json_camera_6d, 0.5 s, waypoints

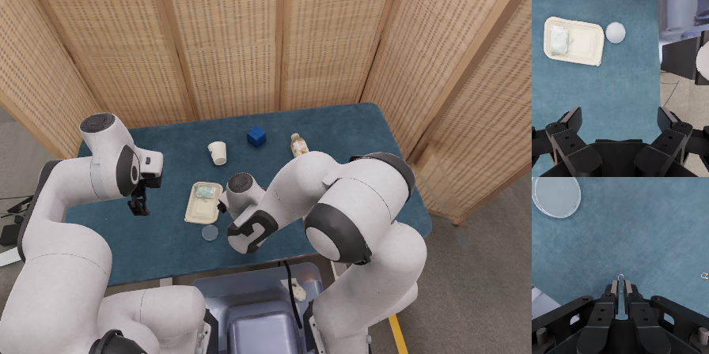R -68 190 1138, 0 54 84, 67 -63 40, 6. L -342 64 927, 0 54 84, 6 84 -54, 85. Camera 1129, 0 -53 -85
{"right": {"position": [-0.068, 0.190, 1.138], "rotation": [-0.745, -0.563, 0.359, 0.667, -0.630, 0.397], "gripper": 0.006}, "left": {"position": [-0.342, 0.064, 0.927], "rotation": [0.998, -0.053, 0.031, 0.062, 0.841, -0.537], "gripper": 0.085}}

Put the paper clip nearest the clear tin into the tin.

{"right": {"position": [0.119, 0.137, 1.150], "rotation": [-0.291, -0.810, 0.508, 0.957, -0.248, 0.152], "gripper": 0.000}, "left": {"position": [-0.342, 0.064, 0.927], "rotation": [0.998, -0.053, 0.031, 0.062, 0.841, -0.537], "gripper": 0.085}}
